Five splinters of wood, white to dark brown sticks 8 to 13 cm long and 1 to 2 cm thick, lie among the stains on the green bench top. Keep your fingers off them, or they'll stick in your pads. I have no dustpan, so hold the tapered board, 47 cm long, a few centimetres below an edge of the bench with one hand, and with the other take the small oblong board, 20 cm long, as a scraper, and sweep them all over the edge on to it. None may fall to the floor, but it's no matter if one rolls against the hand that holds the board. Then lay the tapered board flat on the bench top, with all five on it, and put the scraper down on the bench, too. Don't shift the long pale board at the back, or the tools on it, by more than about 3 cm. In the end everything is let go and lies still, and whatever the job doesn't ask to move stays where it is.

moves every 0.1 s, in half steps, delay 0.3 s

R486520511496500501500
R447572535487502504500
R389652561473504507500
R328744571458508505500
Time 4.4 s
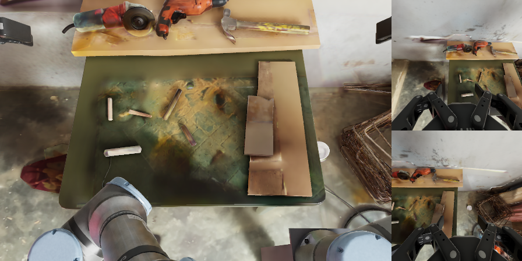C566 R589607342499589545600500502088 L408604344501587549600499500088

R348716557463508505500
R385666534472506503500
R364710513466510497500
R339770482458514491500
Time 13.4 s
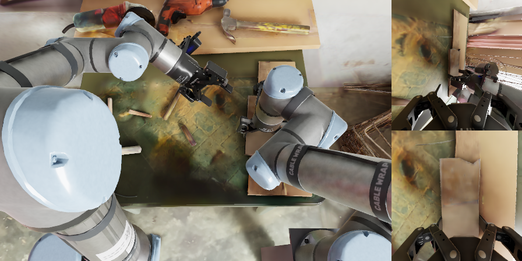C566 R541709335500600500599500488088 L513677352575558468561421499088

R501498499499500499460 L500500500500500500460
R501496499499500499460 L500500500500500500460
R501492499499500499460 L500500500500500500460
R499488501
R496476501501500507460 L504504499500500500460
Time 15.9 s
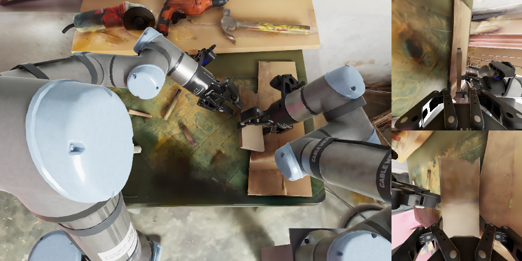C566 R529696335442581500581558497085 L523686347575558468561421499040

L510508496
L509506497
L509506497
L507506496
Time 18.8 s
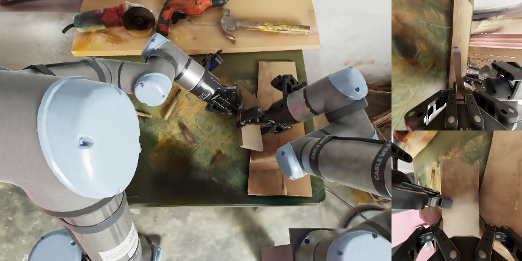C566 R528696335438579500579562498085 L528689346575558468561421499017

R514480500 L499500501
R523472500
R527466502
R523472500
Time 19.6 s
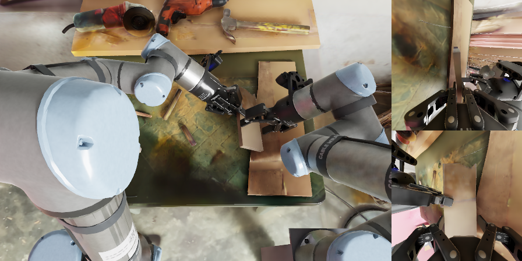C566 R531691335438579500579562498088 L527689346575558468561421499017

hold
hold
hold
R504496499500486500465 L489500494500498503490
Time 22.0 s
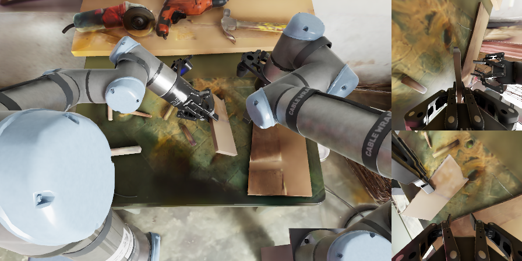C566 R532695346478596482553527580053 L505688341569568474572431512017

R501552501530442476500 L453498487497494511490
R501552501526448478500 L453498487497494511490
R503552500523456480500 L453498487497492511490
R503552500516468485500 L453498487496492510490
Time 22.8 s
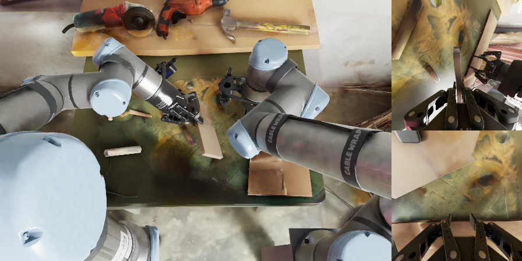C566 R532706347499600499518501598053 L494687338565572476576438518017

R541514496 L452498485496492510490
R547510496 L451498487496492510490
R550506496 L451498487496492510490
R551504498 L452498488496492510490
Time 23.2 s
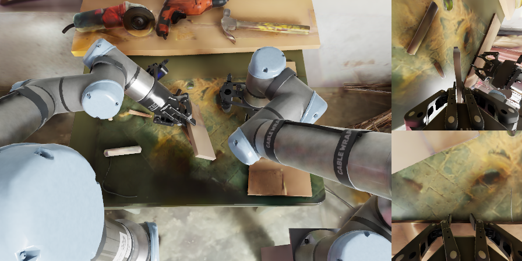C566 R534709347500600500515500599053 L489687337563574477577440521017

R548502498 L453498487497494508490
R548502498 L453498487497494508490
R548500498 L453498487497494508490
R548500498 L453498487499492510490
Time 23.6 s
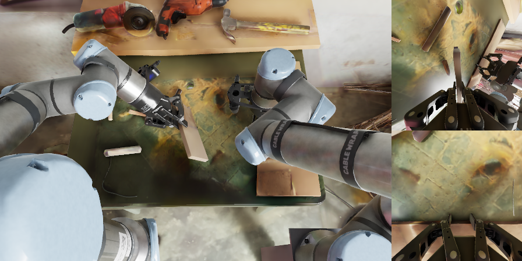C566 R541710346500600500515500599053 L483687336561576478579444525017

R548500498 L452498485497492511490
R550502499 L452498485497492511490
R547502499 L453498487496492510490
R534490497 L453498487496492510490
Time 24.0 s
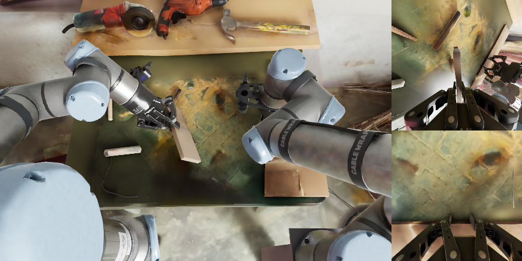C566 R546710346500600500515500599053 L477686334559578479580447528017

R521478499 L453498487497492508490
R510468499 L456498487497494508490
R507460499499500501500 L453498487497494508490
R508456500496502504500 L453498487496494510490
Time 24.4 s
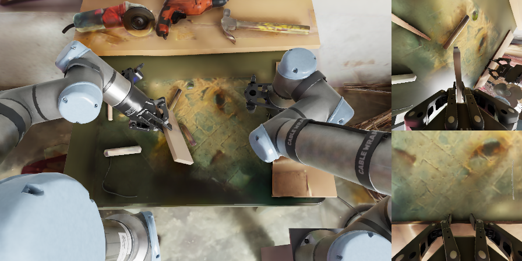C566 R551709346500600500515500599053 L472686333556580480581451531017

R517462497490508513500 L453498487496492510490
R525468497483516520500 L453498487496492510490
R535478496479522527500 L453498487496492510490
R541484496476524530500 L453498487497492508490
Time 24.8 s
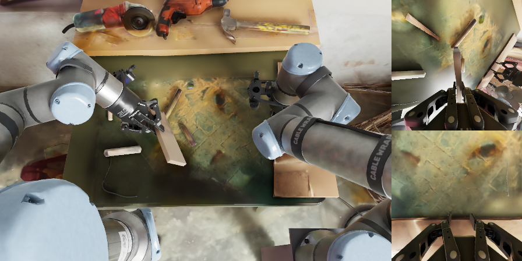C566 R552704346499600499516501599053 L466686332554582480582454534017

R542488495476526530500 L453498487497492508490
R544492496476526530500 L453498487497492508490
R544492496476526530500 L453498487497494508490
R544494496474526528500 L453498487496494510490
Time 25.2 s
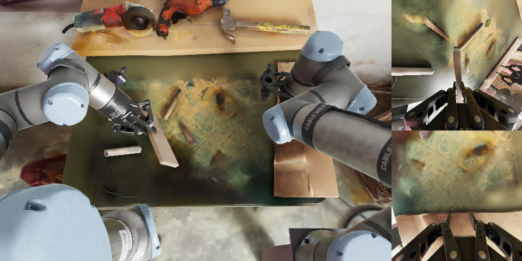C566 R556702346488599490524512596053 L461685331551584481583458537017

R544494496474526528500 L453498487496494510490
R545494495473526529500 L452498485496492510490
R544494496476524530500 L453498487496492510490
R545494495476526530500 L453498487497492508490
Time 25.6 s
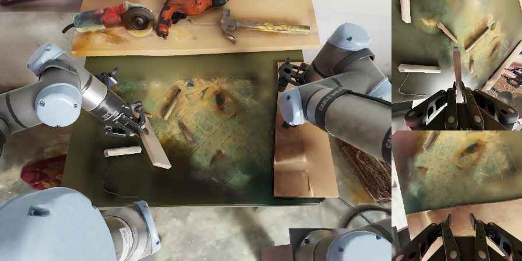C566 R562701345474595482532525591053 L455685329549585481583461540017

R547494496476526530500 L455498485497492508490
R545494498476526530500 L455498485497492508490
R545494498474526531500 L455498485499492510490
R545494498474526531500 L453498487497494511490
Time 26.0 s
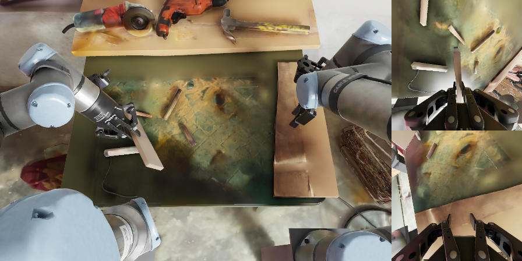C566 R567700345461589476537539584053 L449685328546587481583465544017

R544494496474524531500 L453498487496494510490
R545492498476526530500 L453498487496494510490
R545492498474526528500 L452496485496492510490
R545492498474526528500 L452496488497492508490
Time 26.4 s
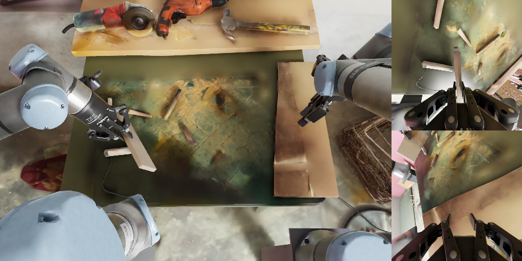C566 R573699344447580472540552575053 L444685327543588482583469546017

R545494498474526528500 L452496488499492510490
R547494496474526531500 L452496488497492508490
R545494498474524531500 L453498487497492508490
R545494498474526531500 L453498487496492510490
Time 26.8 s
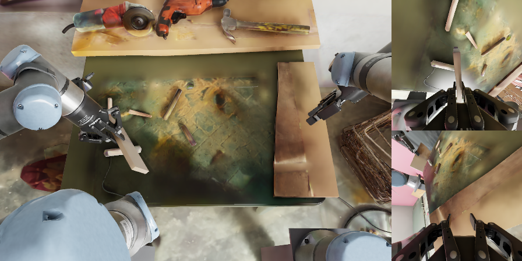C566 R578697344435570471540564565053 L438684325541589482583473549017

R545496498474526531500 L453498487496492510490
R545496498474526528500 L453498487496494510490
R547498499474526528500 L453498487496494510490
R547500499474526528500 L453496487497494508490
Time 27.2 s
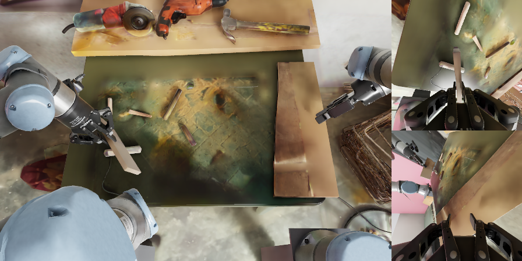C566 R584696344424558471538576553053 L433684324538591482582476552017

R547500499476524530500 L452496488499492510490
R545504500474526531500 L452496488499492510490
R545506500473528532500 L452496488499492510490
R541516502470530535500 L452496488496492510490
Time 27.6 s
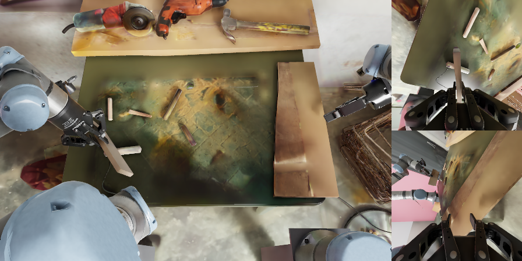C566 R589696343415546475533585541053 L427684322535592481581480555017

R537524500469532537500 L453498487496492510490
R527534502469532537500 L453502490496492510490
R518540502470530535500 L453506490497492511490
R513544502473528532500 L455508491497492511490
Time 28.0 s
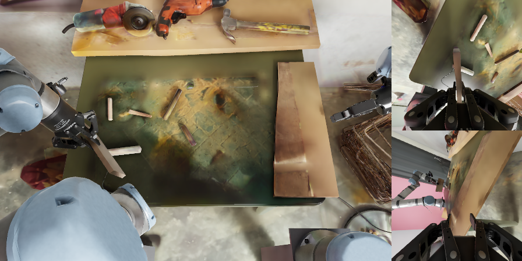C566 R594697344407531481525593527053 L421683321532593481580484558017

R507544501474526531500 L462518493494494511490
R503544500474526528500 L469524494493496510490
R500536500479520524500 L479524496494498508490
R493534501483516520500 L484528498496500507490
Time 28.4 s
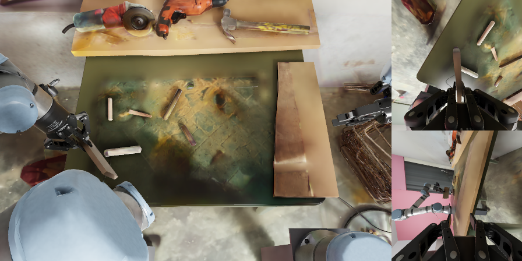C566 R597701344402515490513598513053 L416684320529594481579488561017

R487530501486514517500 L490528499494500506490
R483526500487512515500 L492530500494500506490
R480520500490508510500 L494526500496500504490
R477516500493506507500 L497522500
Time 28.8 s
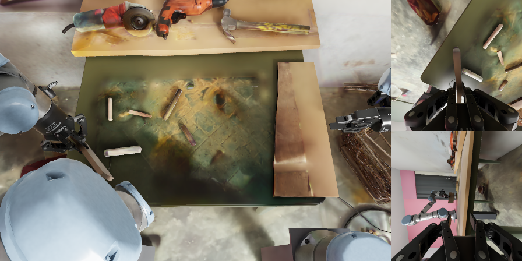C566 R596705344400505498504600504053 L413687320526594479578492562017

R476512498496502504500 L497516500
R473508498 L499514499
R476506498 L499512499497500503490
R477506497 L499510499
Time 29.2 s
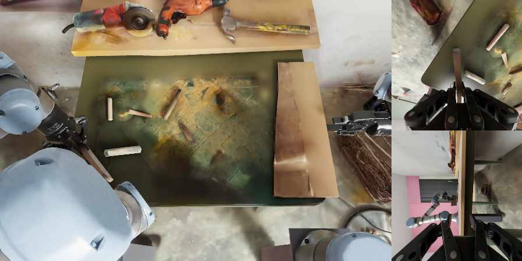C566 R595707344400501501501600501053 L412690320524594478578495562017

R479506498 L500510500
R482506498 L500508500
R484504498 L501506499
R484504498 L501504499
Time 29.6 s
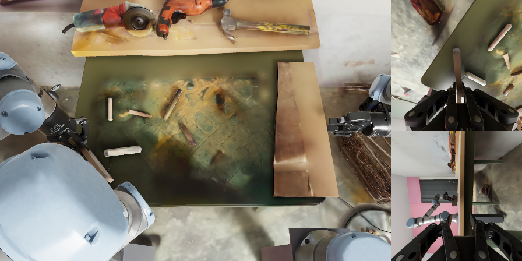C566 R592707344400500501500600500053 L412691320524594477578496562017

R487502498
R487502498
R487502498
R487502498
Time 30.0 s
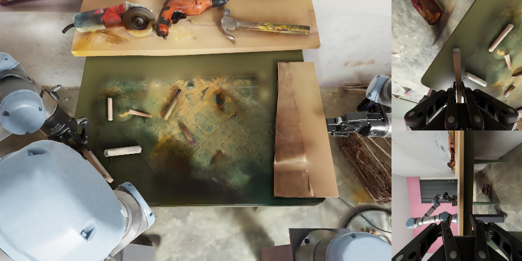C566 R591708344400500501500600500053 L412692320523594477578496562017

R489502500
R489500500
R489500500
R489500500
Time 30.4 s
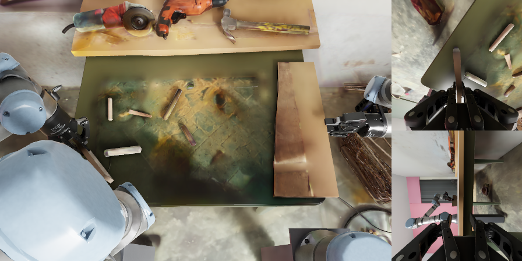C566 R589708344400500501500600500053 L412692320523594477578496562017

R489500500
R489502500
R490502499
R490502499
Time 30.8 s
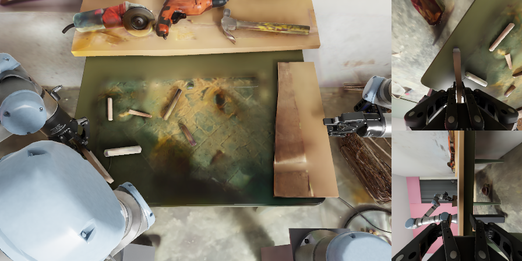C566 R588708344400500501500600500053 L412692320523594476578496562017

R493502499
R493500499
R496500499
R496500499
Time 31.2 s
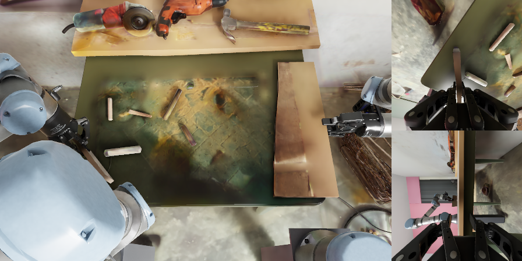C566 R587708344400500501500600500053 L412692320523594476578496562017

hold
hold
hold
hold
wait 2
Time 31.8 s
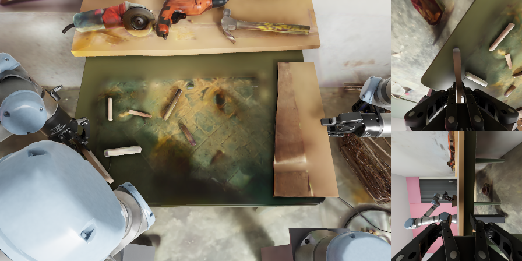C566 R587708344400500501500600500053 L412692320523594476578496562017

R500500500500500500460
R501500501500500500460
R500500500500500500460
R500498500
R500498500500500500460 L500498500
R500498500500500500473
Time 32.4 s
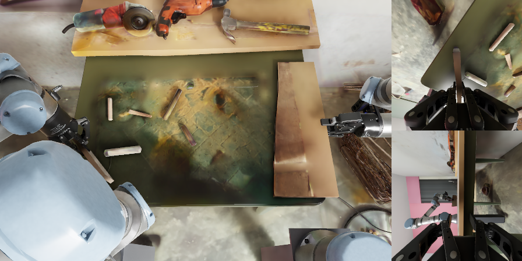C566 R587708344400500501500600500043 L412692320523594476578496562017

R504498501500500500487 L501506507
R508496500500500500487 L506516514
R511494500500500500488 L510518524
R513492499500502500488 L512518533
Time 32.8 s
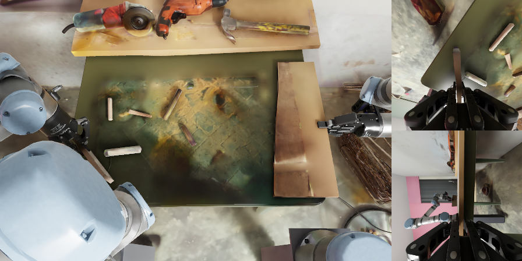C566 R587708344400500501500600500013 L412692320523594476578496562017

R514492500500502500488 L515512538500502500490
R516492499 L517508543
R517492500 L519504545
R517492500 L519504545
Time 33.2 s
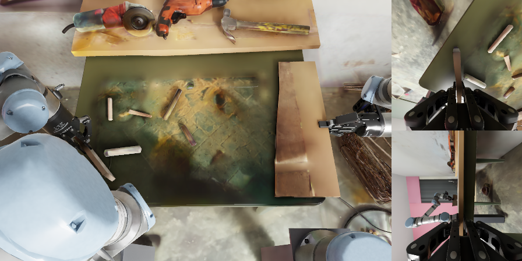C566 R588707344400500501500600500012 L413694323523594477578496562017

R517492500 L519502545500502500490
R517494500500498500490 L519502545
R517496500 L519502545500504500490
R517498500 L519502545
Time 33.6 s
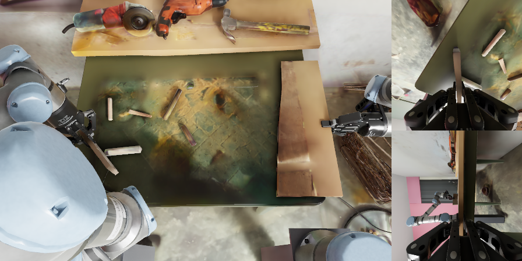C566 R590706344400500501500600500012 L415694328523594476579496561017

R518500499 L521502547
R518502499 L521502547
R518502499497498500490 L521502547
R518502499 L521502547500504500490
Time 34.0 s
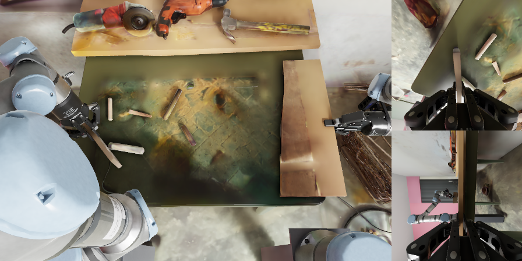C566 R592706344400500501500600501012 L417694334523594476580496560017

R518502499 L519502545
R518502499 L521502544500506500490
R517502500500498500490 L522502543500508500490
R523502500 L528502540500516500490
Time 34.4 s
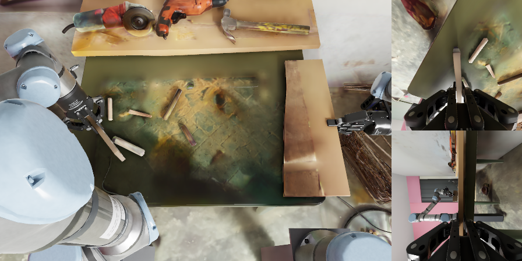C566 R594706344400500500500600500012 L420694339522594476580496560017

R528504500500496500490 L532502536500522500490
R534504500 L537502526500532500490
R540504500 L538502516500538500490
R545502500499496501490 L540502509500544500490
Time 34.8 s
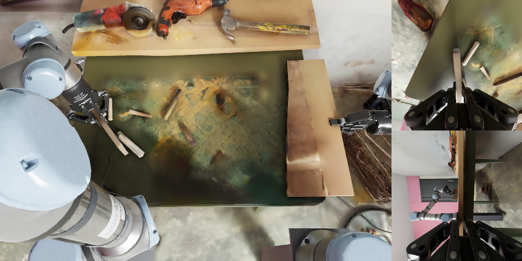C566 R596706345400500499500600500012 L422694344522594475582496557017

R548502500499496501490 L541502502500546500490
R548502500499494501490 L540500497499546501490
R544502499 L542500498499544501490
R540504500 L544502499499540501490
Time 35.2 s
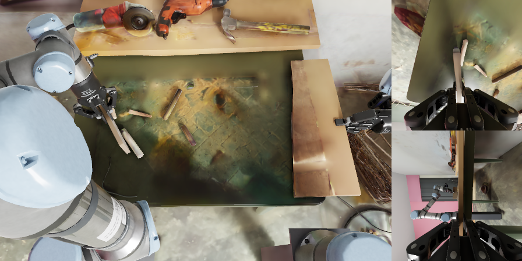C566 R601706345400500497500600500012 L427694346517595472591496542017

R535504499 L545502500500536500490
R531504500500498500490 L547502505500528500490
R527502499 L548502509500520500490
R524502499 L548502512500512500490
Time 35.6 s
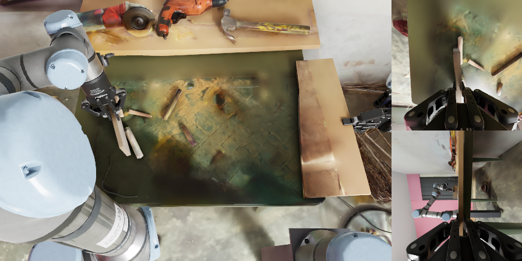C566 R606706345400500495500600500012 L432694346511595470597497525017

R521502499500498500490 L548502515500508500490
R518502499 L548502515
R518502499 L548502515
R518504499499498501490 L548502515499504499490
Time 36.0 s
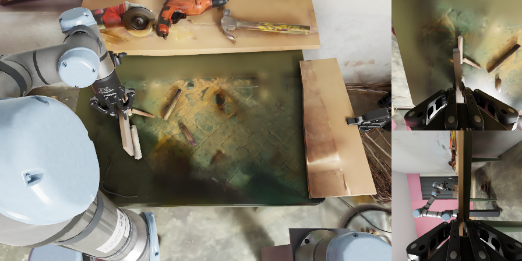C566 R609706345400500495500600500012 L437694347509595469598496517017

R518504499 L548502515
R518504499 L548502515
R518502499500498500490 L547502516
R518502499 L548502517
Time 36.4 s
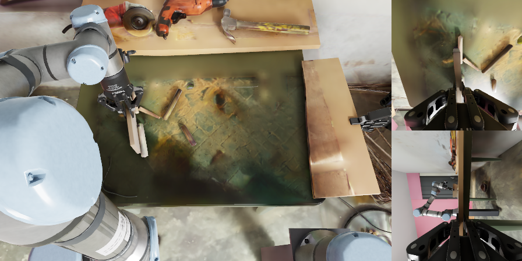C566 R611706345400500494500600500012 L442694349509595469599496516017

R518502499 L548502517
R518502499500498500490 L548502517
R518504499 L548502517
R518504499 L548502517
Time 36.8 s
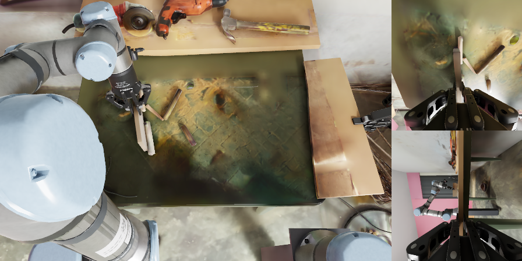C566 R613706345400500493500600500012 L448694351509594468599496515017

R517504500499498501490 L548502517
R517504500 L548502517
R517504500 L548502517
R518504499499498501490 L549502516
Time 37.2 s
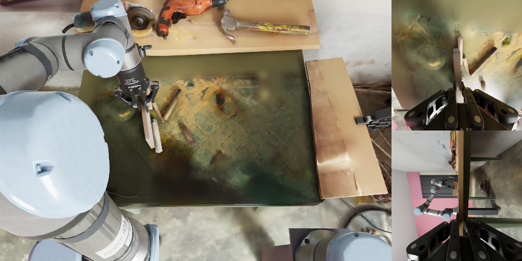C566 R616706345400501493500600501012 L454694354509594468599496515017

R518504499 L549502516
R518504499 L549502516
R518504499500498500490 L548502517
R518504499 L548502517
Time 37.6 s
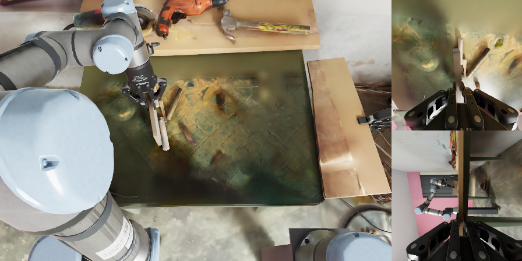C566 R617706346400500492500600500012 L459694356509594468599496515017

R517504497 L548502517
R516506499499498501490 L547502516
R516508499 L547502516
R516512499 L548502517
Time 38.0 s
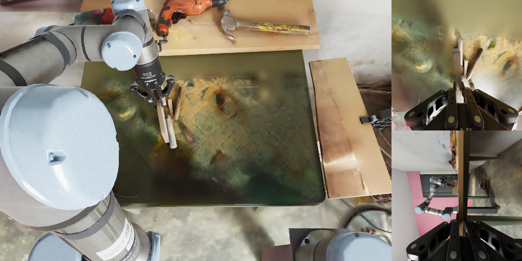C566 R620706346400500491500600500012 L465694358509594468599496515017

R513512499500498500490 L548502517
R511516497 L549502516
R509516497 L548502515499502501490
R507518499 L549502513
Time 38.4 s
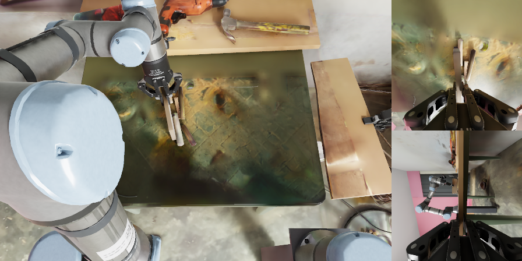C566 R622707346400500490500600500012 L471694360509594468599496515017

R506520500 L549502513499504501490
R504524499 L549502510500514500490
R504530499 L549502505500522500490
R501538499 L542502498500532500490
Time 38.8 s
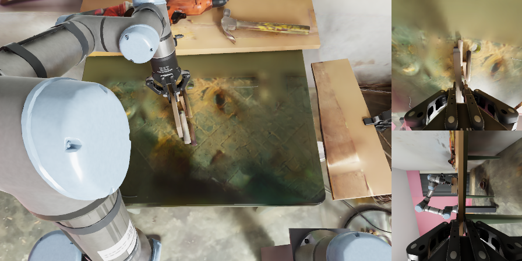C566 R622708346401500490500600500012 L476694362508594468599496515017

R501544499 L535504490500538500490
R501546499 L530504485500542500490
R499548499 L527504482500544500490
R496550499 L526502478500546500490
